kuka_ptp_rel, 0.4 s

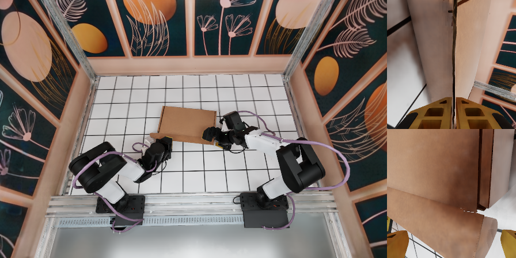R joints 29 85 40 -12 -25 47, 268 -90 70, 25 59 -77, -13 -76 -63, 79. L joints -46 91 12 53 -20 -106, 278 99 67, 84 -37 -41, 42 -6 91, 1. Camera -167 2 965, 49 -1 -87, -2 -100 0

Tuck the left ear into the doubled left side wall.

R: PTP_REL {A1 0.04, A2 0.09, A3 0.04, A4 0.07, A5 0.05, A6 0.04}
R: GRIP(79.7)
L: GRIP(0.0)
